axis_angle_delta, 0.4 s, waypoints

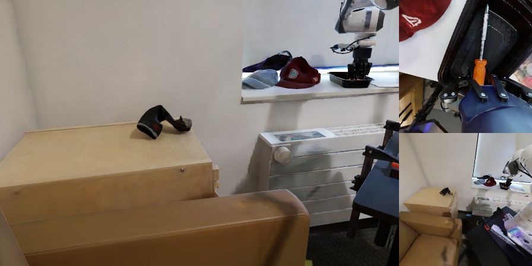R 415 -640 58, -1 2 -100, -39 -92 -1, 46. Camera 83 883 341, 61 -71 -35, -76 -64 -1

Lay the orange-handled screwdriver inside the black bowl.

position: 0.0 -0.2 0.6; rotation: -0.99 -0.11 -0.10 0.7; gripper: 4.6
